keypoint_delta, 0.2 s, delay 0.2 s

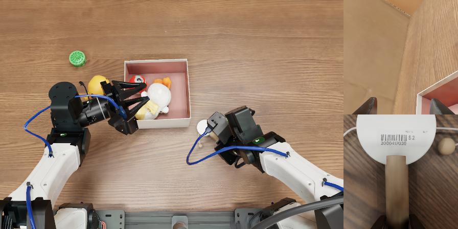R 161 878 198, -23 94 25, 70 -2 71, 15. L -63 682 278, 90 11 42, 14 84 -52, 39. Camera 895, 1 95 31, 100 -1 0

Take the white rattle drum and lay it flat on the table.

R500500500505500504496500495 L507516503506492482515494469
